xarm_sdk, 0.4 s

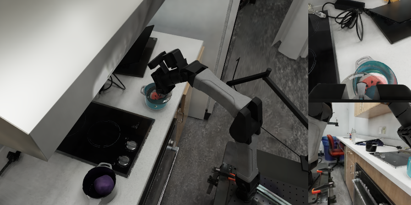R 493 -74 129, 73 1 -68, 1 -100 0, 9. Camera 68 515 883, 40 -52 -75, -79 -61 0
arm.set_servo_cartesian([492.7, -74.4, 128.7, 179.8, -46.9, 0.9])
arm.set_gripper_position(106)

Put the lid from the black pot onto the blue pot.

arm.set_servo_cartesian([497.8, -90.5, 129.3, 179.2, -48.2, 1.4])
arm.set_gripper_position(0)
